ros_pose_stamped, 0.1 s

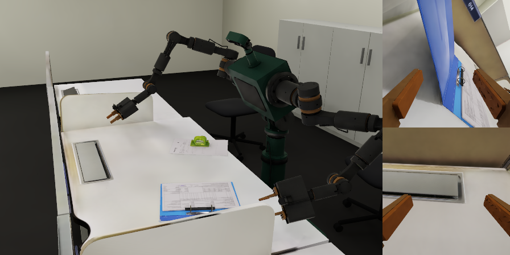R 706 -352 131, 86 6 -50, 8 -100 1, 72. L 355 677 103, 94 -24 -23, 0 -68 74, 49. Camera 988 1673 812, -32 -88 -34, -94 35 0
right_pose: {position: {x: 0.7061, y: -0.3519, z: 0.1307}, orientation: {x: -0.866, y: -0.035, z: -0.499, w: 0.015}}
right_gripper: {position: 0.0718}
left_pose: {position: {x: 0.3545, y: 0.6775, z: 0.1029}, orientation: {x: 0.749, y: 0.234, z: 0.527, w: 0.328}}
left_gripper: {position: 0.0487}

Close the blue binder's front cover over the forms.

right_pose: {position: {x: 0.7062, y: -0.3517, z: 0.1304}, orientation: {x: -0.866, y: -0.036, z: -0.499, w: 0.014}}
right_gripper: {position: 0.0716}
left_pose: {position: {x: 0.3648, y: 0.6741, z: 0.0939}, orientation: {x: 0.749, y: 0.231, z: 0.528, w: 0.328}}
left_gripper: {position: 0.0482}
